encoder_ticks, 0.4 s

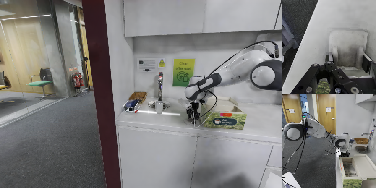R joints -14 28 -6 -100 3 128 93, 628 -221 9, 0 0 -100, 91 -42 0, 55. Camera 143 636 535, 75 -58 -31, -62 -78 -2
1884,2366,1984,914,2085,3503,3107,55

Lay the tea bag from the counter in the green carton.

1872,2288,1995,1002,2069,3336,2923,15
